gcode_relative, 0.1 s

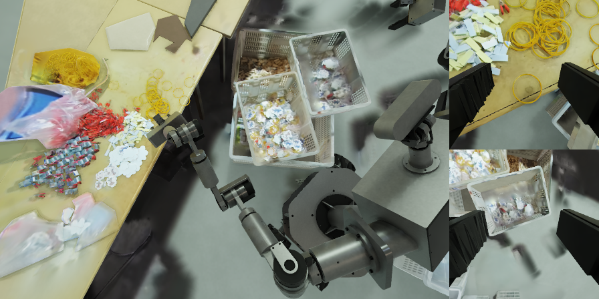R 290 -523 238, 28 -4 -96, 61 -76 21, 72. L 670 338 56, 56 -6 -83, -9 -100 1, 72. Camera 264 393 1024, 15 -16 -98, -72 -70 0

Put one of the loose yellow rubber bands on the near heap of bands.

T2 G91 G1 X0.5 Y-1.2 Z-5.3
